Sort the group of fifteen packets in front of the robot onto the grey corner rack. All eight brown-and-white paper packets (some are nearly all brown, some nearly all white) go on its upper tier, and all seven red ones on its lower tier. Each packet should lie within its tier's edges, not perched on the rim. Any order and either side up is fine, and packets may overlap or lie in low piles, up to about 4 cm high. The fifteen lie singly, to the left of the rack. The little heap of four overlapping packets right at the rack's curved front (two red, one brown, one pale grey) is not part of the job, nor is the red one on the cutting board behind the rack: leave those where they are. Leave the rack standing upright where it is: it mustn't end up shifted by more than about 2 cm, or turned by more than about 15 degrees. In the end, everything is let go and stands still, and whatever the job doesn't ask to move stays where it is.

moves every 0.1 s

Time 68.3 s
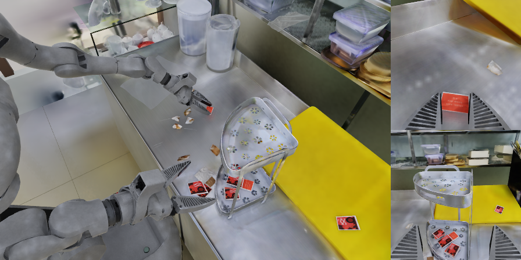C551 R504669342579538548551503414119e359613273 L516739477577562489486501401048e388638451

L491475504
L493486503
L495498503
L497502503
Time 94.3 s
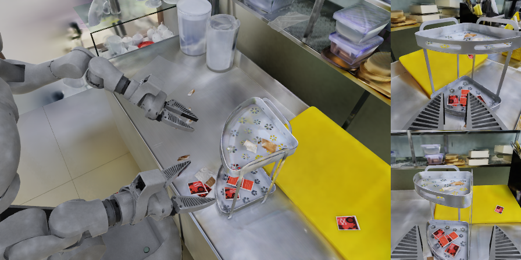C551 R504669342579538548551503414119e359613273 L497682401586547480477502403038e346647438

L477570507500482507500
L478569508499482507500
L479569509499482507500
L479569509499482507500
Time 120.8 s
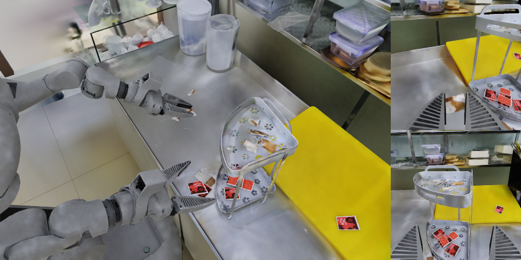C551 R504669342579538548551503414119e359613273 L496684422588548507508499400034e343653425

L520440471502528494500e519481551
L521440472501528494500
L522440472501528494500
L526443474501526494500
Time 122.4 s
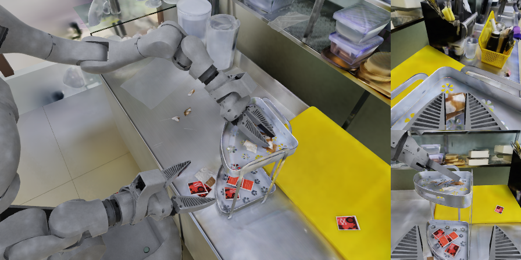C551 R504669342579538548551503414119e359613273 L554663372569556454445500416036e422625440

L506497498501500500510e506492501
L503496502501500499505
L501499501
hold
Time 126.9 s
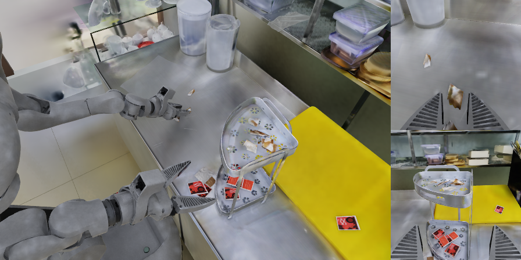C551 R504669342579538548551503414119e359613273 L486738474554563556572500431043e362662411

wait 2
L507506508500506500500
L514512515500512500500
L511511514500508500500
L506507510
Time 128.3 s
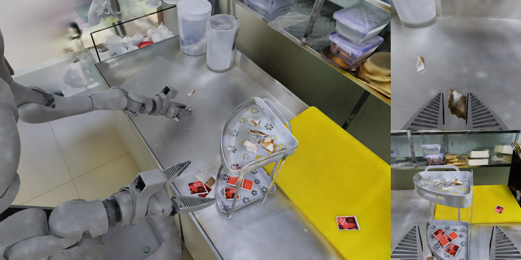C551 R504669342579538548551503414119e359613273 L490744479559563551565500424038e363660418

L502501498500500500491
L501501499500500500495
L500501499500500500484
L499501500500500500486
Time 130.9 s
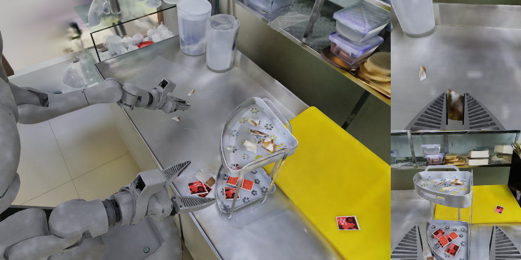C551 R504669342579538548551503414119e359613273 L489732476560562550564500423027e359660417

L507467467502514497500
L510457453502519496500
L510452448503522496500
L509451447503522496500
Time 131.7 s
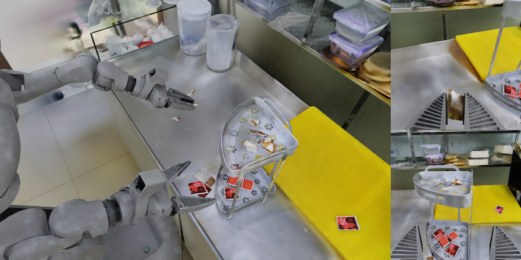C551 R504669342579538548551503414119e359613273 L497695440585551512514500401029e343651431

L510447452501522495500
L511446453501522494500
L511446453500521494500
L511445453500521495500e522489524
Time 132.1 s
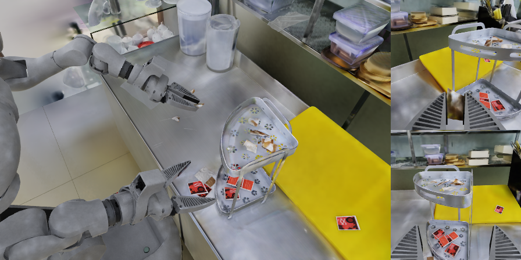C551 R504669342579538548551503414119e359613273 L501672417588544481479499402029e347644443

L512444453500521494500
L513444454499521494500
L521452452499520496500
L529459454500517497500
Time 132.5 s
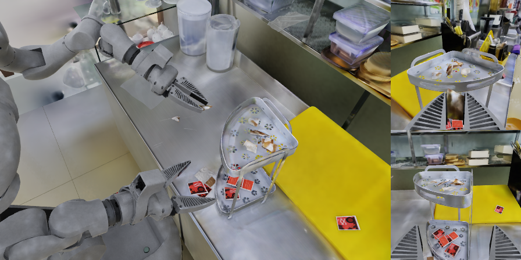C551 R504669342579538548551503414119e359613273 L507653396581539456452499412029e363640451

L543471456502511499500
L553483458502506500500
L559492464503502501500
L559500466504500503500
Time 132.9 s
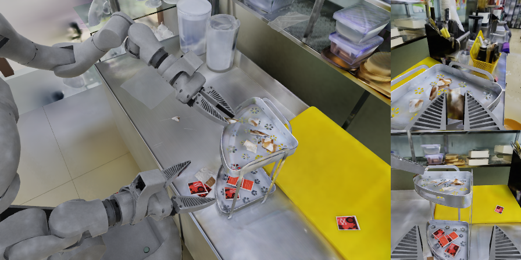C551 R504669342579538548551503414119e359613273 L527651380575543451445500416029e392637451

L548514472505500506500
L537525477506501508500e553478488
L526525486505500507500e537480493
L518518492504500505500
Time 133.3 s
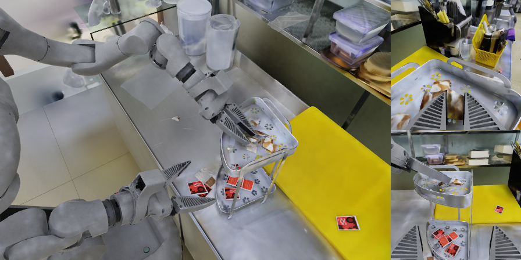C551 R504669342579538548551503414119e359613273 L540661372570554454445500416029e411631446

L509509496503500502514
L504501498501500500510
L502500500501500500505
hold
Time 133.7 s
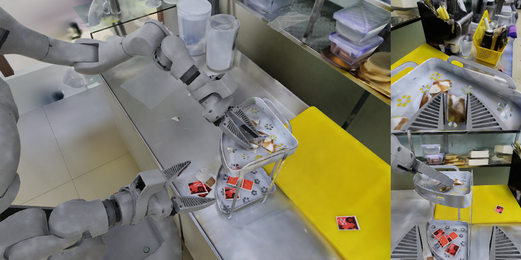C551 R504669342579538548551503414119e359613273 L541662371570556455445500416038e414630445

hold
hold
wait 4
L494489503498500497500
L488478507496500494500
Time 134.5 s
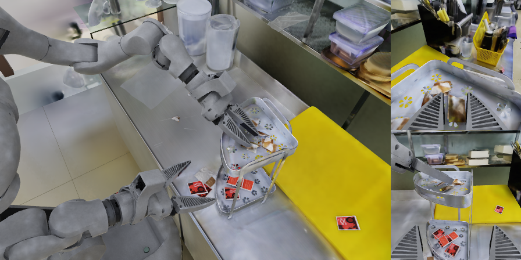C551 R504669342579538548551503414119e359613273 L540659372571553454445501416038e411630446

L477470514494500492500
L467468519493501491500
L453478528495501493508e436507525
L443490533496500495508e425502525
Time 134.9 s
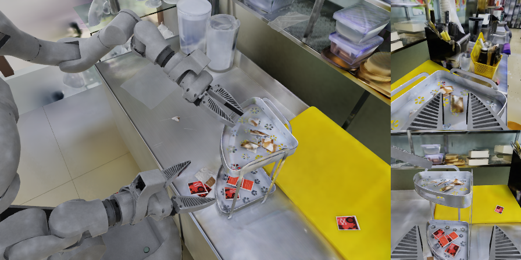C551 R504669342579538548551503414119e359613273 L526647381577540450445501416043e391634454

L441504540498499497505
L441515542498499499500
L450533543500497502500
L458548542501496504500
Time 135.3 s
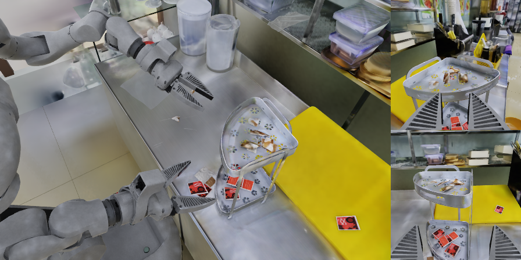C551 R504669342579538548551503414119e359613273 L507652400580538453448501414046e361631458

L466556542502495505500
L472560543502494506500e460494491
L475560542501494506500e469497490
L476559541501494505500
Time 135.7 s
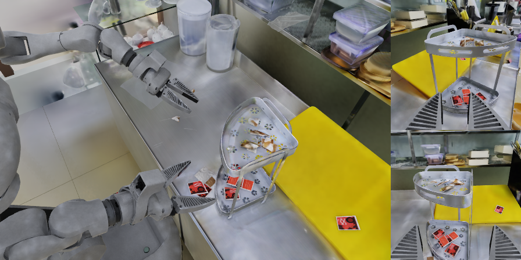C551 R504669342579538548551503414119e359613273 L498672416580544460455501411046e346628456

L476558542502494505500
L476557542501494506500
L477556543501494505500
L478555545502494505500
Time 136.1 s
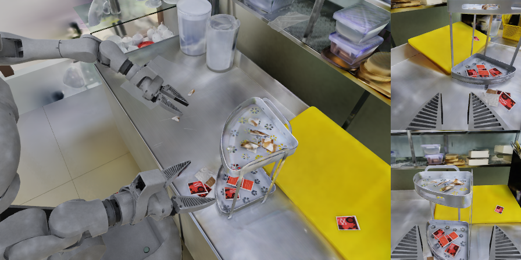C551 R504669342579538548551503414119e359613273 L488698436580552470464501407046e340627454

L478555543502494505500
L478555542501494505500
L479554543501494505500
L480553544501493505500e506515493
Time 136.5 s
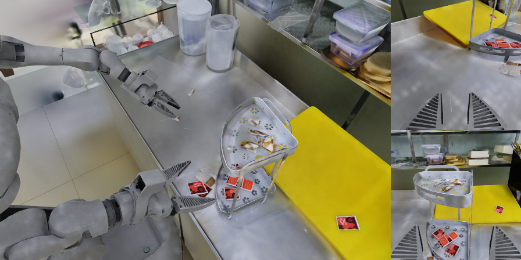C551 R504669342579538548551503414119e359613273 L478721455578559478473501404046e340630452

L483547541501494504500e509516493
L485544537500495503500
L490530527500496502500
L495518519500497501500
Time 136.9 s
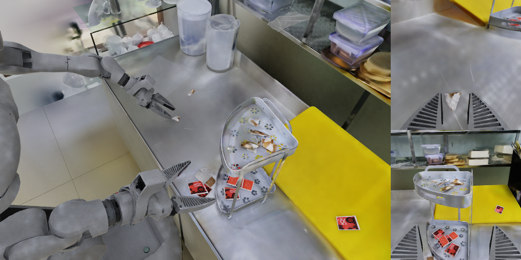C551 R504669342579538548551503414119e359613273 L472736467576563484479500402046e344634450

L499507508
L501501502
L501498499
L501499499
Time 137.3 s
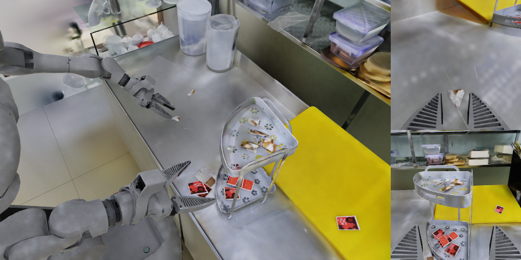C551 R504669342579538548551503414119e359613273 L472738469576563485480500402046e346635450

hold
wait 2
L510506497500502500500
L521512494500504500500
L521508498
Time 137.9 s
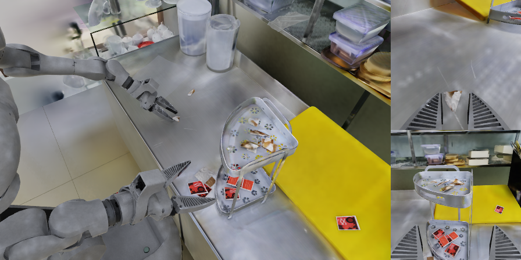C551 R504669342579538548551503414119e359613273 L476742467575563482476500403046e350637451

L515503503
L506503502
L502502500
L500501500
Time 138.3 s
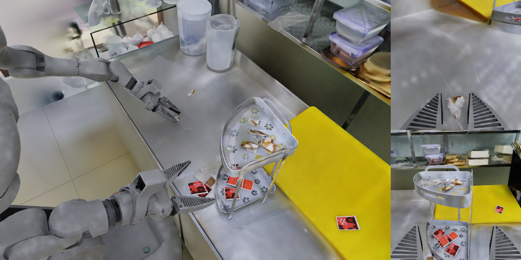C551 R504669342579538548551503414119e359613273 L478743468576563482476500403046e353638451

L500502500
hold
hold
L500500500500500500495
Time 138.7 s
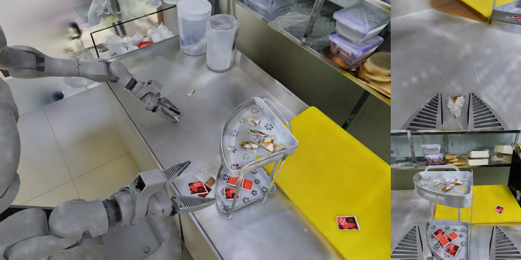C551 R504669342579538548551503414119e359613273 L478744468576563482477500403045e353639450

L500501500500500500495
L500501500500500500492
L500501500500500500493
L500501500500500500492
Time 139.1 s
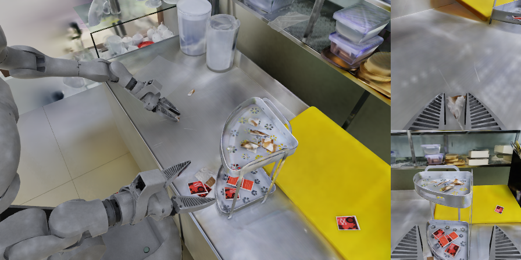C551 R504669342579538548551503414119e359613273 L478744468576563482477500403033e354639450

L500501500500500500495
hold
hold
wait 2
L500500500500500500495
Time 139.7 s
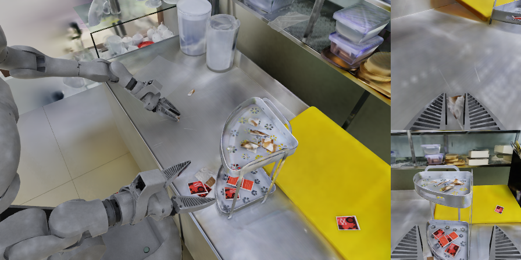C551 R504669342579538548551503414119e359613273 L479744468576563482477500403030e354639450

L500500500500500500495
L500500500500500500495
L500500500500500500506
hold
L498492500
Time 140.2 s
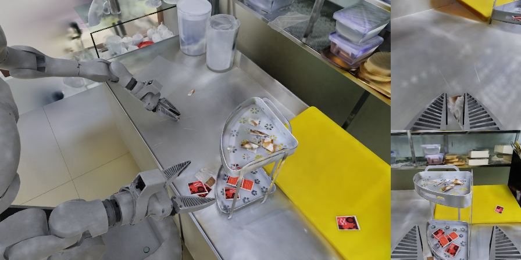C551 R504669342579538548551503414119e359613273 L479743467576563482476500403029e353638451

L497483501
L495475504
L493472504
L494483503
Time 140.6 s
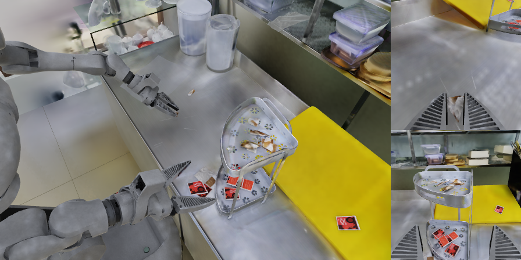C551 R504669342579538548551503414119e359613273 L477735468576562481476500403028e348635452

L497495502
L499499503
L501498503
L501498503
L501498503
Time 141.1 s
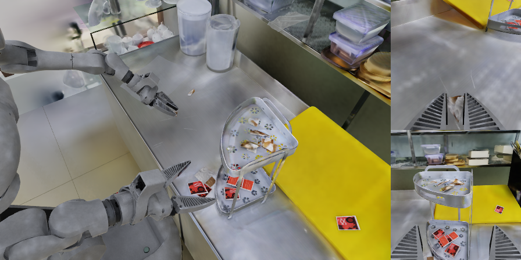C551 R504669342579538548551503414119e359613273 L477734467576563481476500403028e347634452

L500498503
L500499502
hold
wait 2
L504491494500501499500
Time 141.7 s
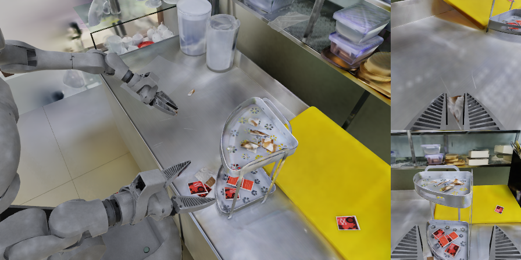C551 R504669342579538548551503414119e359613273 L477733468576562482476500403028e347634452

L507482488500502498500
L513467477499504497500
L517456468499505496500
L520449463499506495500
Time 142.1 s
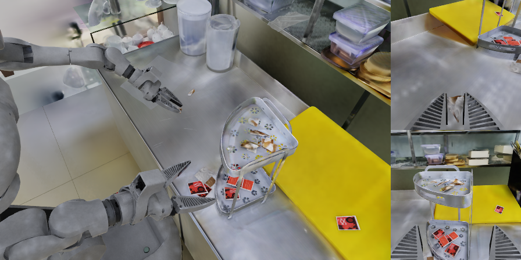C551 R504669342579538548551503414119e359613273 L482721460578559478472501404028e344632453

L519449461498506496500
L520448462498506496500
L521447462499507495500
L522445463499507494500
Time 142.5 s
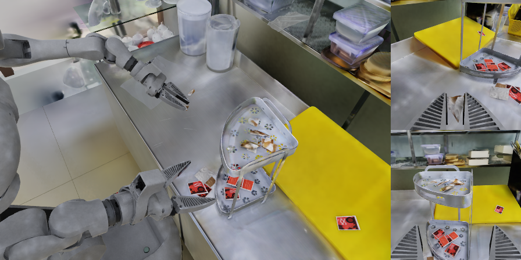C551 R504669342579538548551503414119e359613273 L491697442579552468463500407028e344629454

L523444464499506495500e509504502
L523444464498506495500e513506502
L523443461498506494500
L524443462498506494500
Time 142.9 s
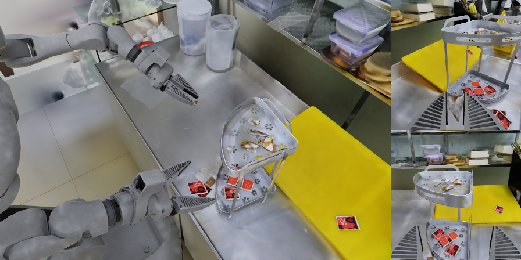C551 R504669342579538548551503414119e359613273 L499678429580546461456500410028e348630455

L524444462498507495500
L525444462498506495500
L526443462498506495500
L534453460499505496500
